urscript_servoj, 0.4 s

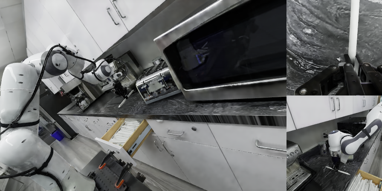R joints 5 39 28 -94 -20 129 24, 603 331 66, 1 2 -100, -26 97 2, 9. Camera 130 -686 371, 50 81 -32, 62 -58 -53
servoj([0.0915, 0.6747, 0.4811, -1.6477, -0.3542, 2.2450, 0.4266])
rq_move(227)

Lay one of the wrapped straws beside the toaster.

servoj([0.1752, 0.8263, 0.4058, -1.4273, -0.3489, 2.1796, 0.5944])
rq_move(229)
